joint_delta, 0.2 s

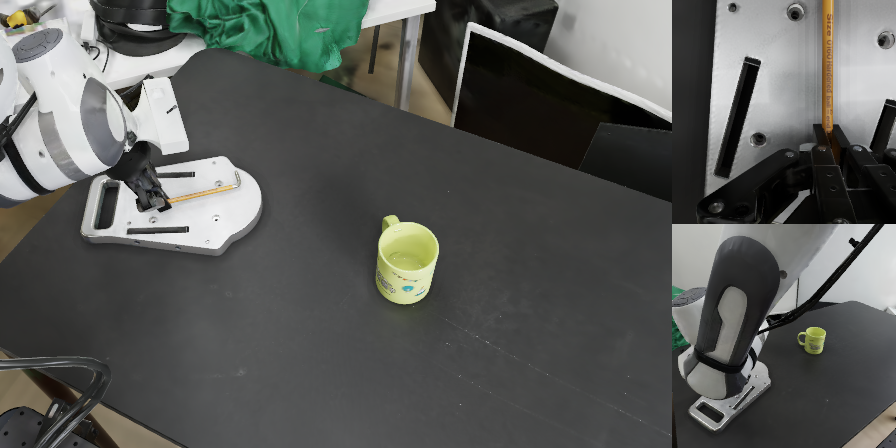R joints 52 39 -18 -116 -4 155 -93, 515 312 37, 16 -16 -97, -70 -71 0, 8. Camera 71 -215 876, 52 25 -82, 44 -90 0

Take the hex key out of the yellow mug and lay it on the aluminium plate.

R500495500495500500499493
